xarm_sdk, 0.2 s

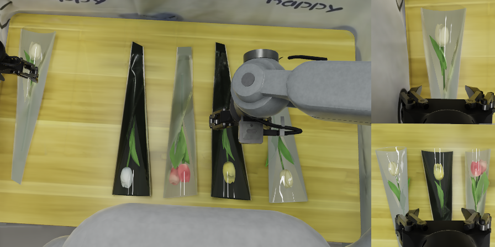R 332 -138 174, 1 -1 -100, -3 100 -1, 89. L 457 420 83, -1 0 -100, -2 -100 0, 89. Camera 107 -29 1122, 24 1 -97, 5 -100 0
right.set_servo_cartesian([331.6, -137.6, 173.8, -179.7, 0.4, -178.5])
right.set_gripper_position(842)
left.set_servo_cartesian([457.5, 419.6, 83.3, -179.7, 0.3, -1.0])
left.set_gripper_position(844)

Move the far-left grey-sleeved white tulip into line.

right.set_servo_cartesian([331.6, -137.6, 173.8, -179.7, 0.4, -178.6])
right.set_gripper_position(850)
left.set_servo_cartesian([454.3, 419.2, 67.3, -179.7, 0.5, -1.0])
left.set_gripper_position(850)
